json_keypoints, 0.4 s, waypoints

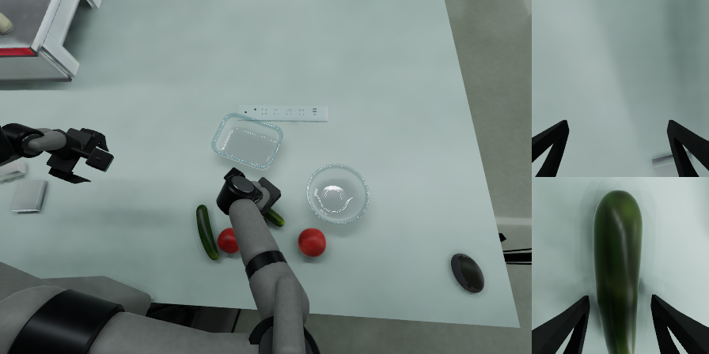R 386 -270 24, -1 0 -100, 92 -39 -1, 55. L 336 173 140, -1 0 -100, -100 2 1, 89. Base. Camera 247 -376 758, 29 16 -94, 32 -95 -6
{"right": {"points": [387.7, -270.2, 143.6, 351.8, -255.4, 24.1, 420.6, -284.1, 23.2]}, "left": {"points": [336.5, 173.1, 260.2, 281.5, 173.4, 140.5, 390.3, 171.7, 139.9]}, "base": [0.0, 0.0, 0.000]}

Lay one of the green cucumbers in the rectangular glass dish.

{"right": {"points": [388.1, -269.0, 143.0, 361.7, -258.5, 23.2, 412.9, -279.6, 22.8]}, "left": {"points": [336.5, 173.2, 260.3, 281.5, 173.5, 140.6, 390.3, 171.9, 140.0]}, "base": [-0.3, 0.1, 0.000]}
